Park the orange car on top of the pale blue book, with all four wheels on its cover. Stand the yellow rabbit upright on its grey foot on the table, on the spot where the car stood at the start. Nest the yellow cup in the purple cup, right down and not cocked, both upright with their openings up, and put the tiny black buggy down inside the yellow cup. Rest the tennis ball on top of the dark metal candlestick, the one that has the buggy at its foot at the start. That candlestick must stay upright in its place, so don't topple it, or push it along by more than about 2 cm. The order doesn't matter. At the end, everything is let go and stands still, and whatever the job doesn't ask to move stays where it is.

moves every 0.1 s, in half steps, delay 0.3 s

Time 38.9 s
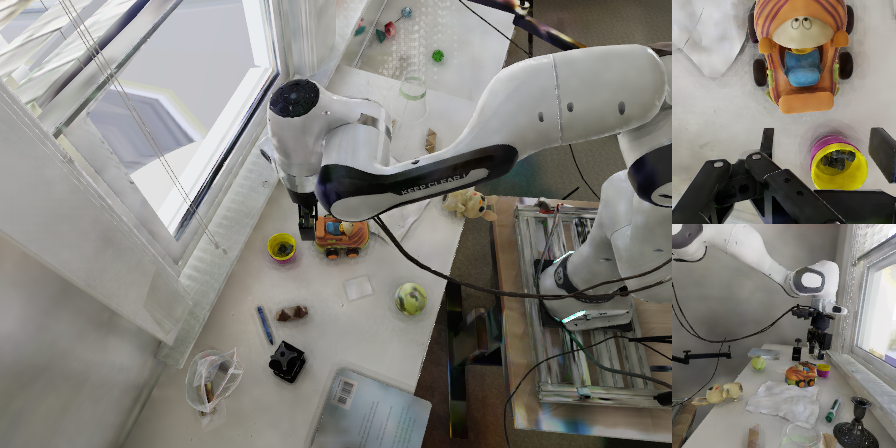C562 R490704358502600498502498400080e604612346

R525500510504498505500
R523498511505498502500
R520496510
R518496508
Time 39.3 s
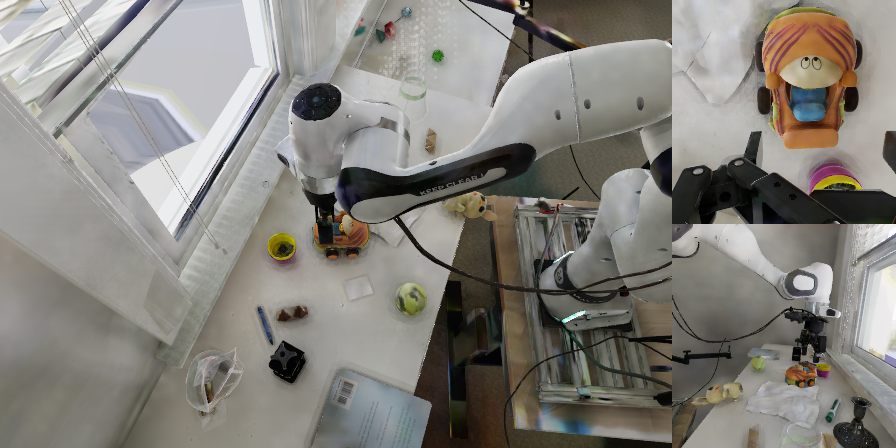C562 R494707358502600498505498400087e609610346

R513496506
R508498504
hold
hold
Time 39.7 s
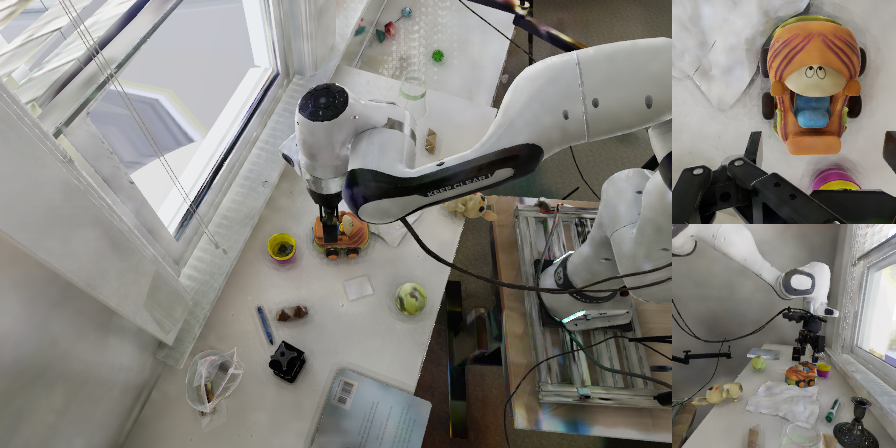C562 R496706359501600500506500400087e611609346

R496504501
R496502501
R496502499
R496502499
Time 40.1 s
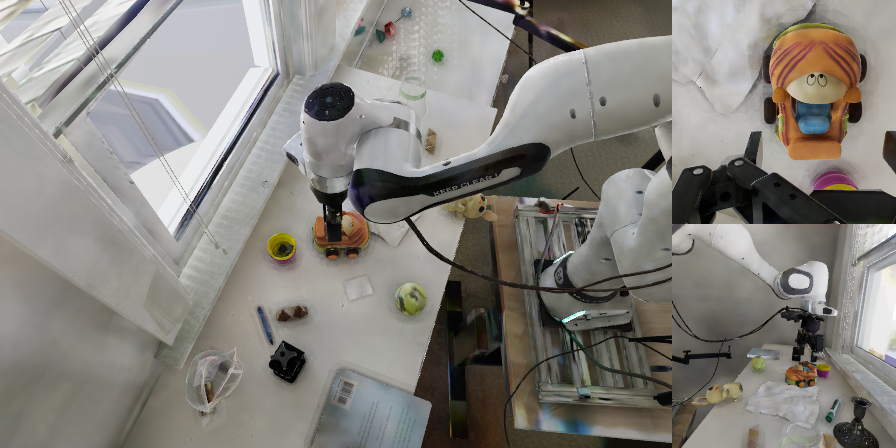C562 R497706360501600500506500400087e612609346

R496502499
R496502499
R496502499
R496502499
R496522499500496500500
R497544499500492500500
R497564499500492500500
R501574497500494500500
R502564499
R504550499
R504528499
